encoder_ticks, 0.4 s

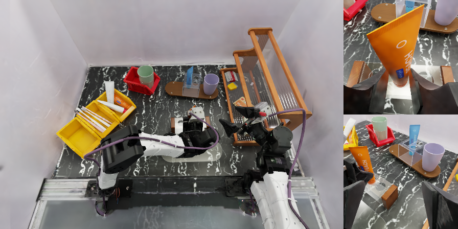R joints -6 27 16 15 -43 4, 245 -213 227, 80 60 5, 60 -80 -1, 90. L joints -71 114 70 3 -73 -40, 286 -62 117, 98 9 -19, 9 -100 2, 29. Camera -123 11 849, 51 2 -86, 0 -100 -2
1983,2351,2224,2224,1561,2090,90,1238,3340,2847,2080,1223,1592,29

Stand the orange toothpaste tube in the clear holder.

1983,2351,2224,2224,1561,2090,90,1239,3335,2844,2083,1231,1592,0
